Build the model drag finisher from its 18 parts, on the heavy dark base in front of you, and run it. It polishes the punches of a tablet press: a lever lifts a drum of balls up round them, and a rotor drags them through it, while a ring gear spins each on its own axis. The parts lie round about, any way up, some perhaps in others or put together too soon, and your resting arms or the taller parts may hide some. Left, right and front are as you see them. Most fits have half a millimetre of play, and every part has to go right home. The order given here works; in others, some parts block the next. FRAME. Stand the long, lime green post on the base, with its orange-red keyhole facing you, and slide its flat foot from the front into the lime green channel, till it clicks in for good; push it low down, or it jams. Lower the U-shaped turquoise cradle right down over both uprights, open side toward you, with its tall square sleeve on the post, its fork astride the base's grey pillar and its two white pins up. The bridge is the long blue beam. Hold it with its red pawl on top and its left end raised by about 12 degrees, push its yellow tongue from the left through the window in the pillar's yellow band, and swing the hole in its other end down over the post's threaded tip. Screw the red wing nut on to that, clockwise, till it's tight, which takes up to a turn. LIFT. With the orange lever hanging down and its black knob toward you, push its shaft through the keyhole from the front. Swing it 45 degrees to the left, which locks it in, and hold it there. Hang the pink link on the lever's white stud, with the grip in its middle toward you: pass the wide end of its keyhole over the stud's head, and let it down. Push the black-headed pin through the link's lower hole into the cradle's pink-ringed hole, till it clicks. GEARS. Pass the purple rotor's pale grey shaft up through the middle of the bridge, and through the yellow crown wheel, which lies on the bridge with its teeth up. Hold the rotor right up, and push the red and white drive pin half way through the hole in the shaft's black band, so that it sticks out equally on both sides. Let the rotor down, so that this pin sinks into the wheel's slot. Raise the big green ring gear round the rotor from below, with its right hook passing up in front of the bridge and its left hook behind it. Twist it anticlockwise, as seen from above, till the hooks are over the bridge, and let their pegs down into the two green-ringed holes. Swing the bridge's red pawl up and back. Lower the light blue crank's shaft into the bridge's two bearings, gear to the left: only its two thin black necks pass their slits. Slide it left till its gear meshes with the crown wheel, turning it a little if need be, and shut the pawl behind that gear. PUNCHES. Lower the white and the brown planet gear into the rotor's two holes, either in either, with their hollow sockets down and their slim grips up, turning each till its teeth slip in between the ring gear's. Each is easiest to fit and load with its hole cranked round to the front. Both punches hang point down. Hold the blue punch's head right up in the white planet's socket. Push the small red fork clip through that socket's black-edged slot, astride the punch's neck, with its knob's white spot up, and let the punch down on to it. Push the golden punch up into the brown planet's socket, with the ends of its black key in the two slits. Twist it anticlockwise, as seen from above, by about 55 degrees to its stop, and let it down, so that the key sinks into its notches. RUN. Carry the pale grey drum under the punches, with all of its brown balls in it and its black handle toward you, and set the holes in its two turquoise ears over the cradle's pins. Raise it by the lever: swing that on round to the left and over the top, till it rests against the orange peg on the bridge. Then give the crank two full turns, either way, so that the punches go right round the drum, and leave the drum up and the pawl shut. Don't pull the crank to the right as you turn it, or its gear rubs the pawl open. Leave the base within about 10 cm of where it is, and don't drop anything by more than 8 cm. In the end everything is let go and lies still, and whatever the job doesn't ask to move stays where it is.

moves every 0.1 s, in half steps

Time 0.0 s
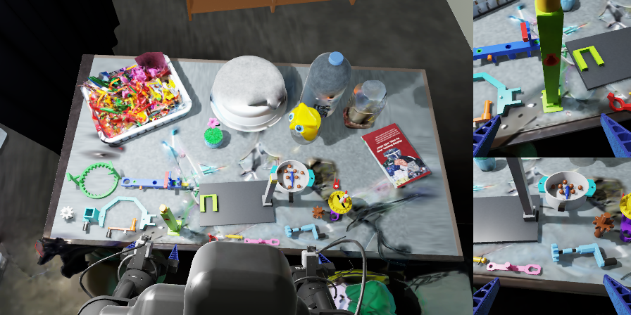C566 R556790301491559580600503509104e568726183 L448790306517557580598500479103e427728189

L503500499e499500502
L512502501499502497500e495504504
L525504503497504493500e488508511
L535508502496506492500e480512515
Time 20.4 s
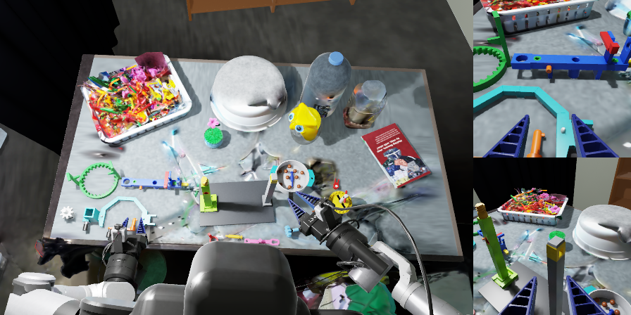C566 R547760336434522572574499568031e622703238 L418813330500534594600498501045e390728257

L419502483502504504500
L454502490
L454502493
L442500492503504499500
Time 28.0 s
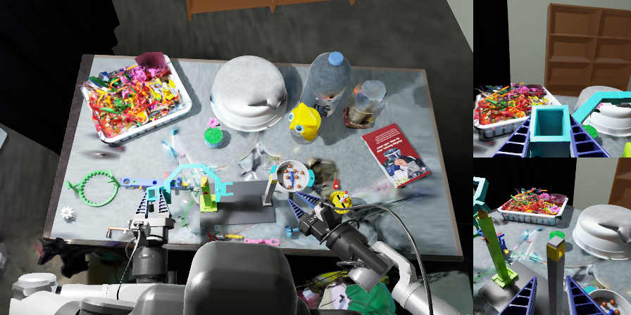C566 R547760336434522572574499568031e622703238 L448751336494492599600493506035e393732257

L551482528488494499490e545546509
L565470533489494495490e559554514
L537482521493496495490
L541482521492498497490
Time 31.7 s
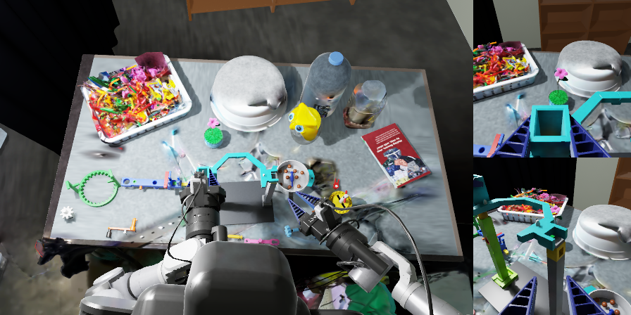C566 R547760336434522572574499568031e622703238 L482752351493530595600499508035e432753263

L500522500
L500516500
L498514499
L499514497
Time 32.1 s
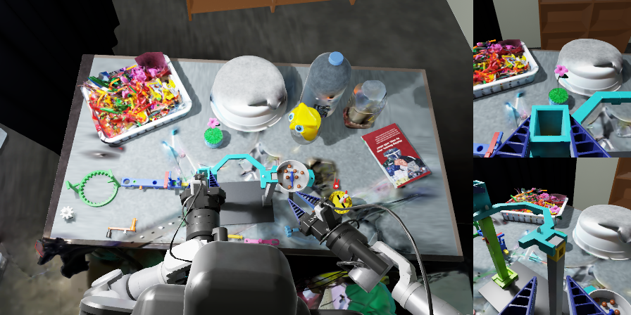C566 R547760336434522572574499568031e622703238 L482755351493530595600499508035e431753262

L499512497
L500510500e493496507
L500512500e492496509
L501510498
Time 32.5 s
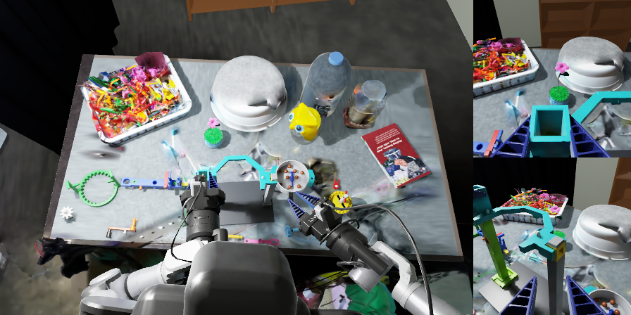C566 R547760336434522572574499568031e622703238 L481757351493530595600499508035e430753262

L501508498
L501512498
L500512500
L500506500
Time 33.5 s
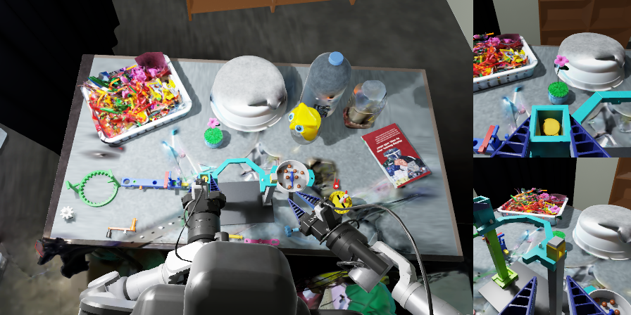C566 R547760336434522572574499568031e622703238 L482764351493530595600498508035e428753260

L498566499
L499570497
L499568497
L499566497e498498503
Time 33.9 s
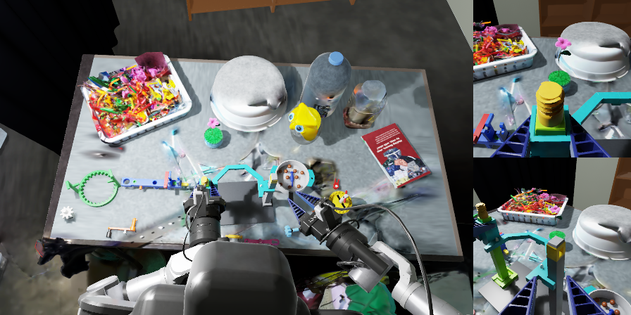C566 R547760336434522572574499568031e622703238 L482778351493530595600498508035e428754258

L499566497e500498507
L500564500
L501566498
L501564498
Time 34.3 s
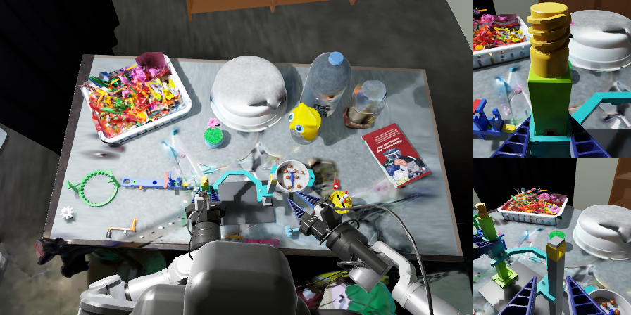C566 R547760336434522572574499568031e622703238 L482790351493530595600498508035e429754258

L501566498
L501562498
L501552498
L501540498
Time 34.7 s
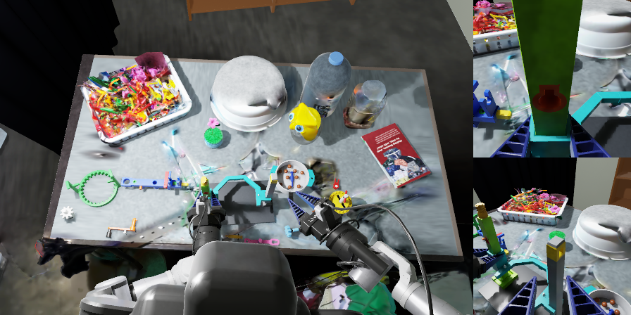C566 R547760336434522572574499568031e622703238 L482802351493531595600499508035e432754258

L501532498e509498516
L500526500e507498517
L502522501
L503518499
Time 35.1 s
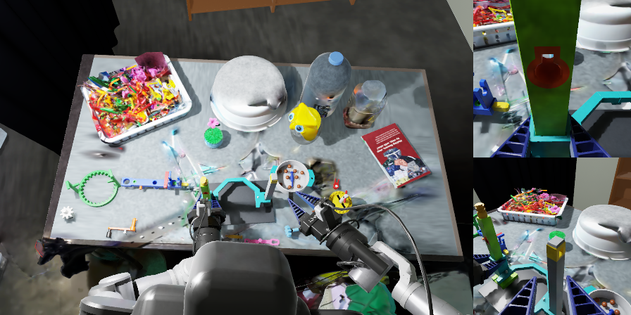C566 R547760336434522572574499568031e622703238 L482807351493531595600499508035e433754260

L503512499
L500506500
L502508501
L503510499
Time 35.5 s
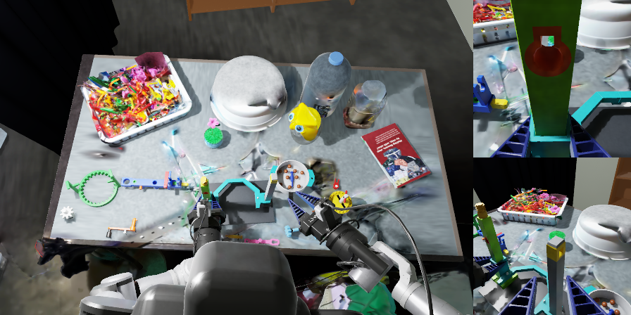C566 R547760336434522572574499568031e622703238 L482809351493531595600499508035e434754260

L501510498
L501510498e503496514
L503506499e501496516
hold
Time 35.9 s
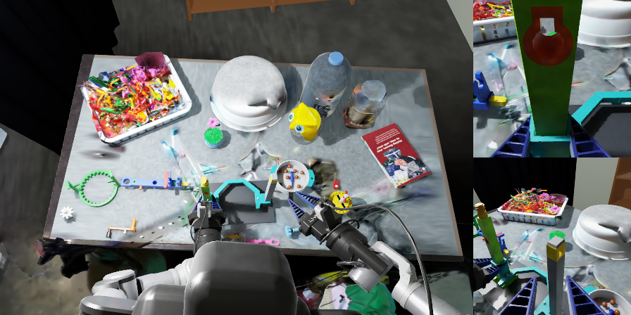C566 R547760336434522572574499568031e622703238 L482810351493531595600499508035e435754262

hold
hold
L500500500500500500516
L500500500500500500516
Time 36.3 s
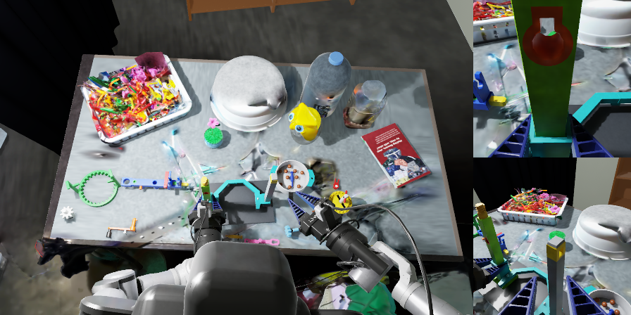C566 R547760336434522572574499568031e622703238 L482810351493531595600499508043e435754262

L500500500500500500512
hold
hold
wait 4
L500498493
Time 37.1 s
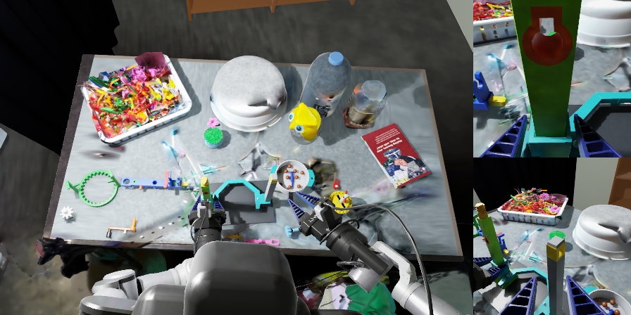C566 R547760336434522572574499568031e622703238 L482810351493531595600499508049e435754262

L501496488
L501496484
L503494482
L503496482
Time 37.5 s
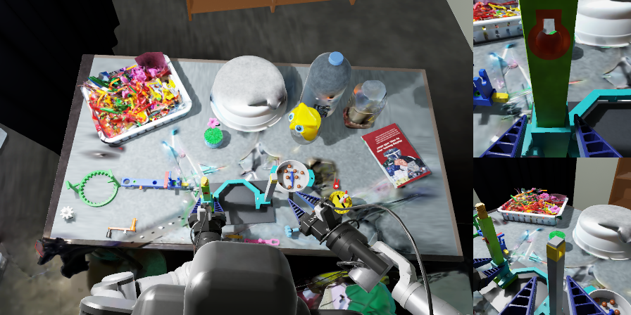C566 R547760336434522572574499568031e622703238 L482809348493531595600499508049e434754260

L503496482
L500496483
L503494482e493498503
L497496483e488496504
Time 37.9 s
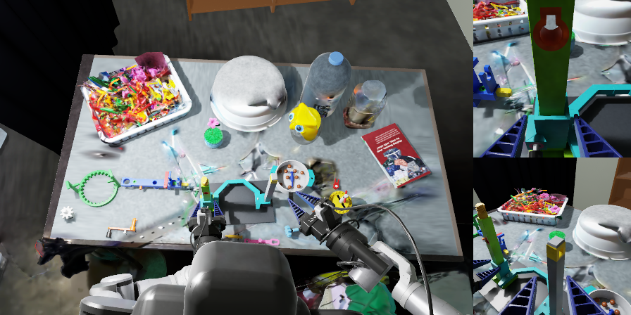C566 R547760336434522572574499568031e622703238 L482809345493531595600499508049e432754260

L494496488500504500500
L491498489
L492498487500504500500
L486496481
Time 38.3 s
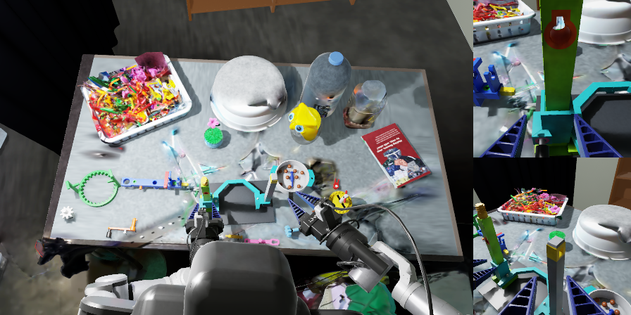C566 R547760336434522572574499568031e622703238 L480808342495530595600499506050e428753259

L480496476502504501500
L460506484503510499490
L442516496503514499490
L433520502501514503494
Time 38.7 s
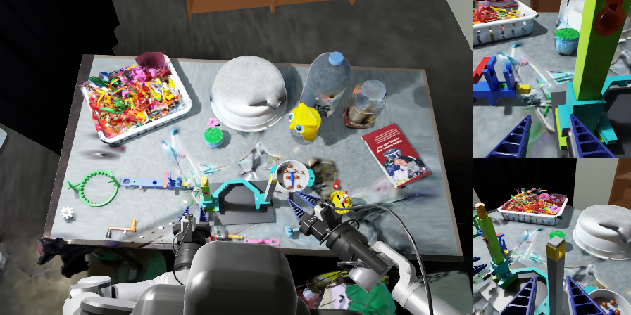C566 R547760336434522572574499568031e622703238 L470809341502529596600499498041e418750258

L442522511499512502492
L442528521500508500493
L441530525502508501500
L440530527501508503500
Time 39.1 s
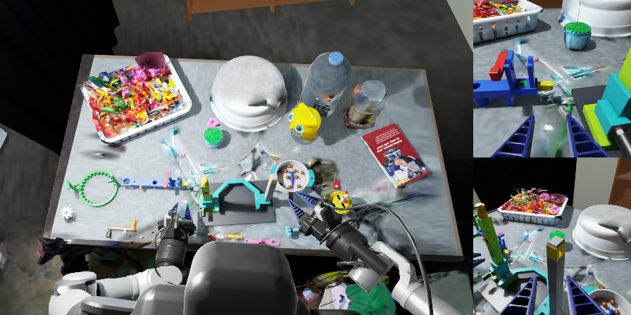C566 R547760336434522572574499568031e622703238 L459815345508529595600498492034e410746260

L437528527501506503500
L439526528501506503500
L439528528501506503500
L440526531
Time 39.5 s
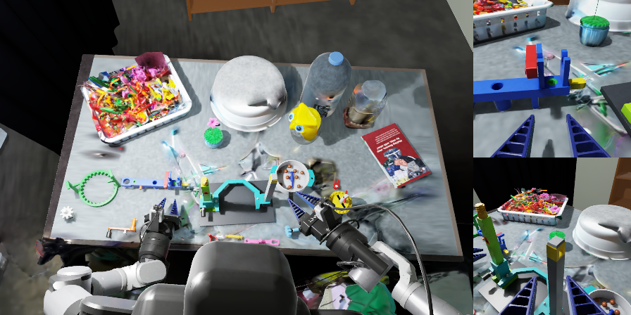C566 R547760336434522572574499568031e622703238 L447820351512528595599498488034e408743263

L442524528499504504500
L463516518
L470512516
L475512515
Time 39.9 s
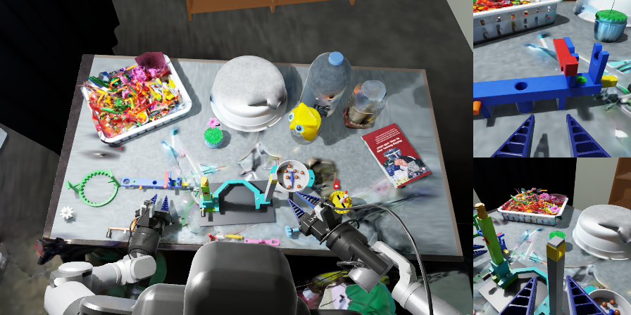C566 R547760336434522572574499568031e622703238 L439824355513529595599499486034e408743265

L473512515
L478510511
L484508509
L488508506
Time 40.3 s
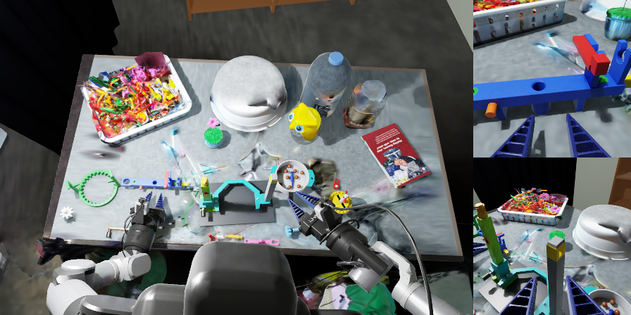C566 R547760336434522572574499568031e622703238 L434825357513529595599500486034e409743267

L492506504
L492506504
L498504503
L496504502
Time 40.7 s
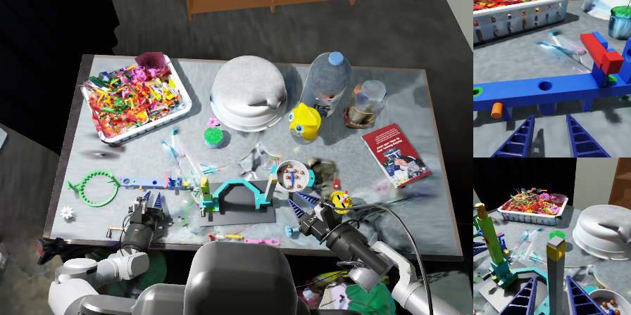C566 R547760336434522572574499568031e622703238 L432826358513529595599500486034e410743267

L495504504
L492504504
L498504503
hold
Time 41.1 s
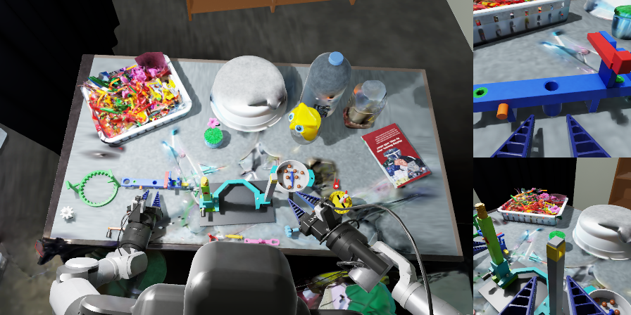C566 R547760336434522572574499568031e622703238 L431827359513529595599500486034e411743268

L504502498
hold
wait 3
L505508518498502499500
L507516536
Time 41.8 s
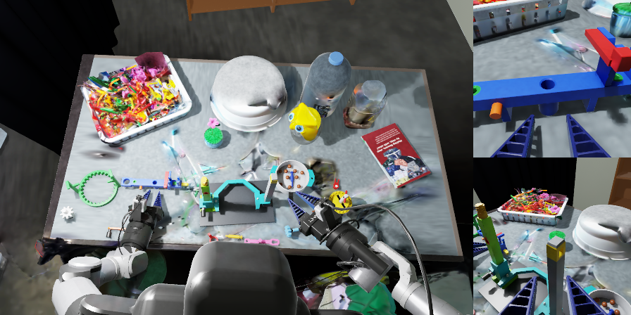C566 R547760336434522572574499568031e622703238 L432828361514529594599499485034e413744269

L502510543
L499510536
L498504520
L498500511
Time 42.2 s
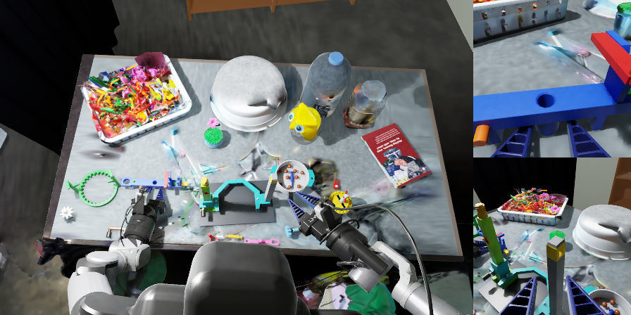C566 R547760336434522572574499568031e622703238 L433830366514529595599499485034e421746272

L495500504500502500475
L499500502500502500475
L499498502500500500486
L499498502500498500487
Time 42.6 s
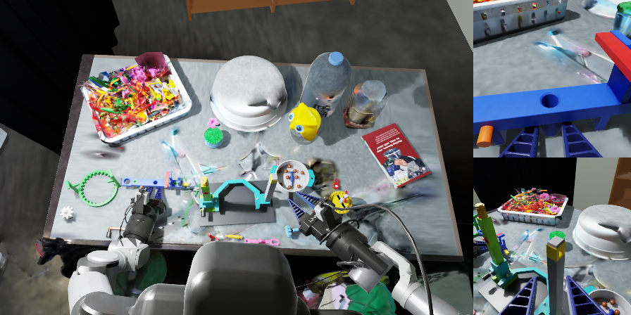C566 R547760336434522572574499568031e622703238 L433830366515529594599499485024e421746272

L497500501500500500487
hold
hold
L502490501
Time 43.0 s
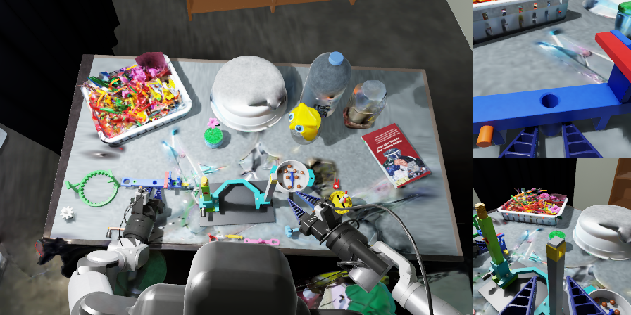C566 R547760336434522572574499568031e622703238 L433829366515529594599500484024e420746272

L502480501
L502474501
L504476498
L503468499
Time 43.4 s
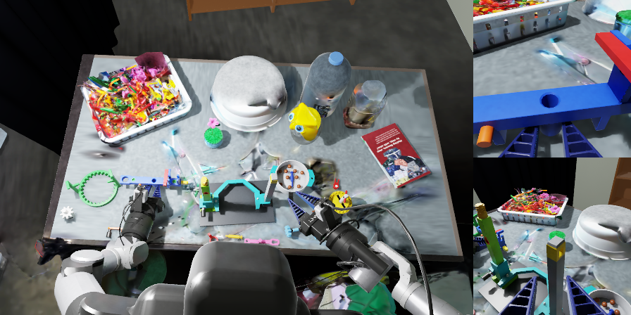C566 R547760336434522572574499568031e622703238 L432824367515530594599500484024e413742272

L503462499
L503470499
L504486498
L501496498
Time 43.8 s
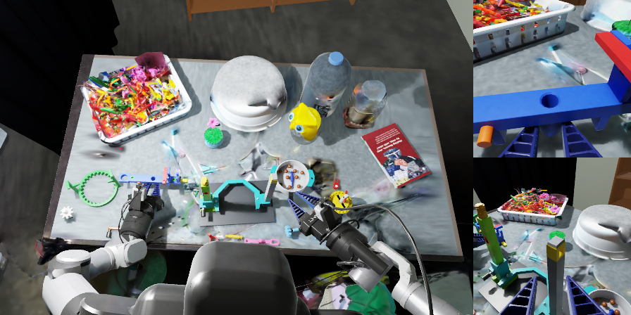C566 R547760336434522572574499568031e622703238 L433820367515529594599499484024e407739271

hold
hold
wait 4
L515458503504502498490
L530414509511502495490
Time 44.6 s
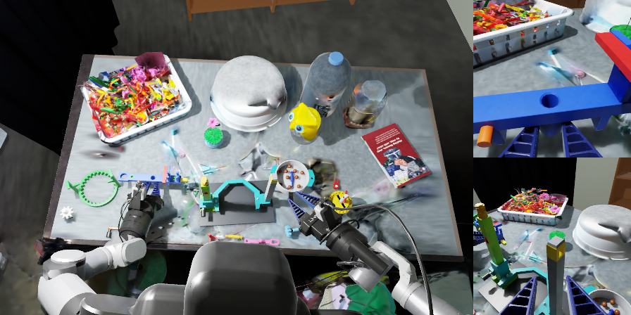C566 R547760336434522572574499568031e622703238 L434814367516528595599500484024e404736271

L542392510515504493490
L545396505512504494490
L545396502512504494490
L549394500512504494490
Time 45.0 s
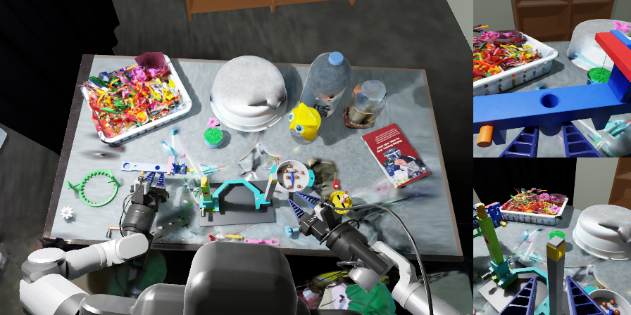C566 R547760336434522572574499568031e622703238 L442793368519518597598498481024e396729270

L551398494511502495490
L554396489513502495490
L560400480512502496490
L560406473511500498490
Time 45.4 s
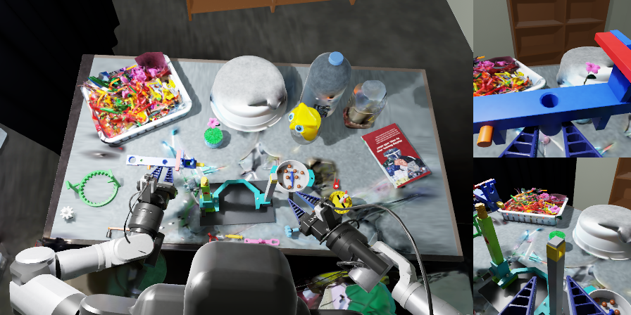C566 R547760336434522572574499568031e622703238 L452773365519510598598499481024e393725270

L568414465510498500490
L570422458509496501490
L583430458507498500490
L589438459503496502490
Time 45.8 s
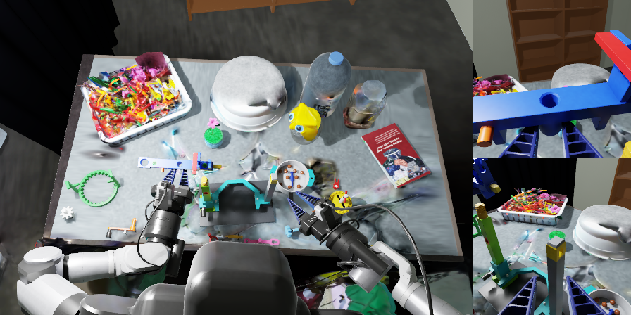C566 R547760336434522572574499568031e622703238 L467758357516505599599503484024e397729271

L584458466501496503490
L576470475501498503490
L568480479500496507490
L543486486
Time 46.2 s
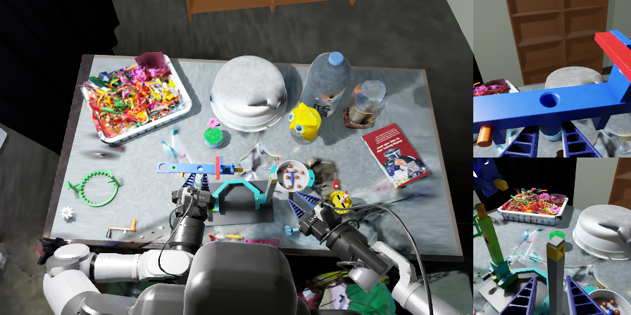C566 R547760336434522572574499568031e622703238 L481752352513505599599507487024e409738275

L545494487498498503490
L558498487495496507490
L576498485495496507490
L543500494497496505490
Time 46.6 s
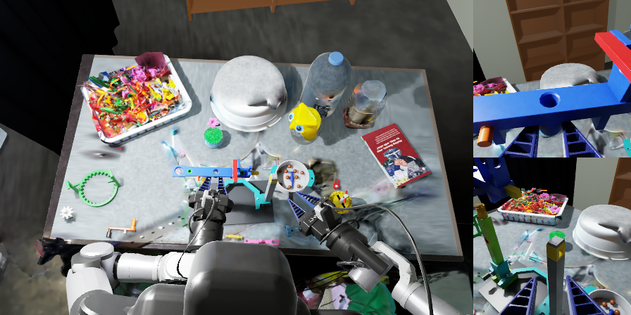C566 R547760336434522572574499568031e622703238 L492751349510509599599511490024e422744277

L530512492494498505490
L528522490490494508490
L541526487488494506490
L540526488487494508490e560528476
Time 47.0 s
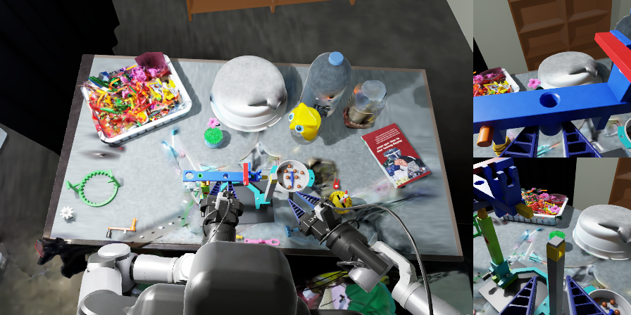C566 R547760336434522572574499568031e622703238 L499756347505517598599515492024e431747277

L522532489487494508490e543526469
L504540491485494504490
L498542492484494506490
L500536493487496505490
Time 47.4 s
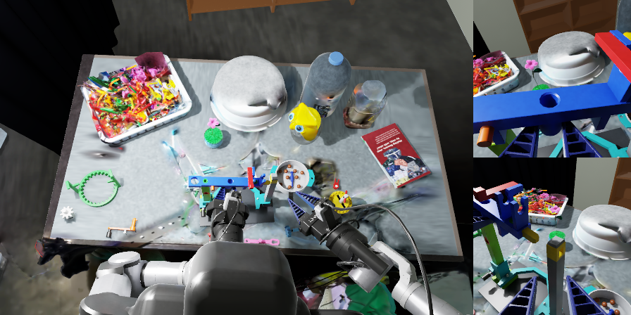C566 R547760336434522572574499568031e622703238 L501763345501527596598519494024e437750272

L501526496491498503490
L500514507e509508484
L499506516e507508486
L497504515497498501490
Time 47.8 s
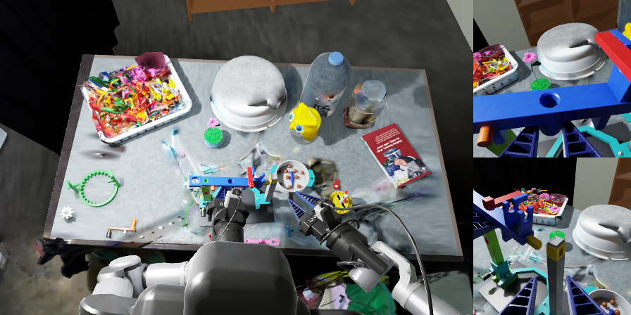C566 R547760336434522572574499568031e622703238 L500766346500530595598519494024e438751271

L499504512
L502502511
L500502510
L499502512
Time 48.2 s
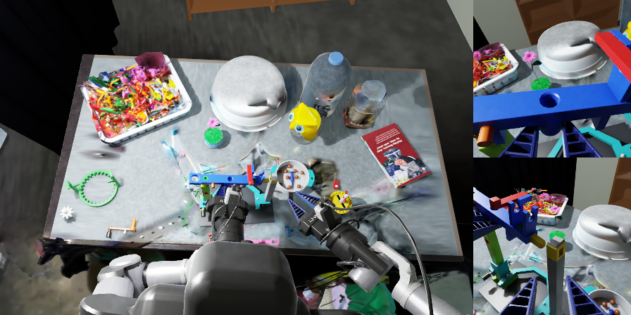C566 R547760336434522572574499568031e622703238 L500767348500531595598520494024e438751271

L499502509
L500500507
L502498508
L500498507
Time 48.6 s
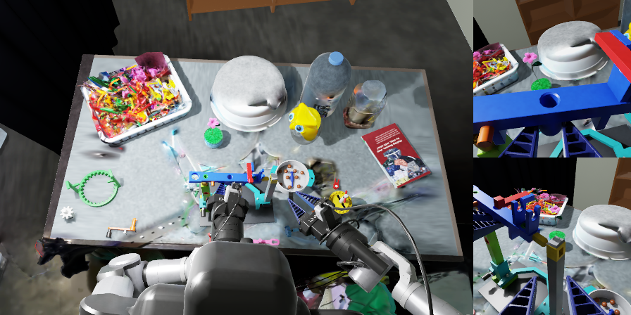C566 R547760336434522572574499568031e622703238 L500767350499531595598520494024e438751272

hold
hold
hold
L506502502
L508502503
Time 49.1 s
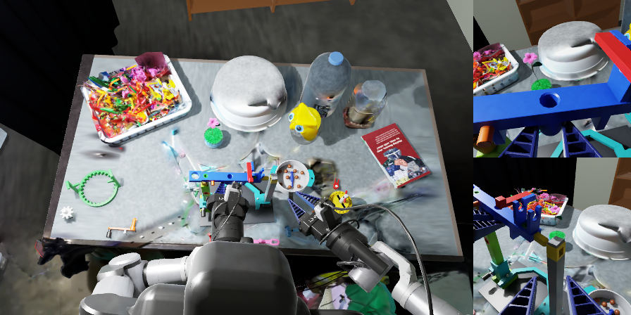C566 R547760336434522572574499568031e622703238 L500767350499531595598520494024e439751272

L512502501
L512502501
L514500500
L514500500
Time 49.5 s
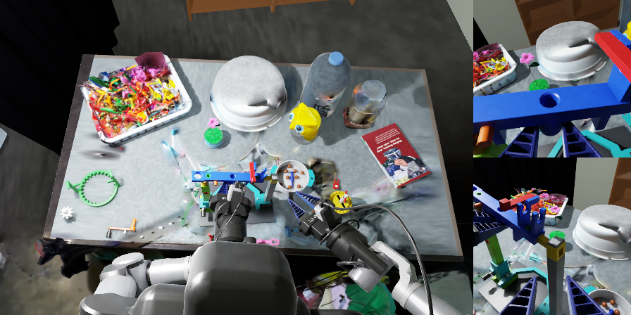C566 R547760336434522572574499568031e622703238 L502768351499531595598520494024e441751272

L513500499
L512502501
L514502500
L514500500
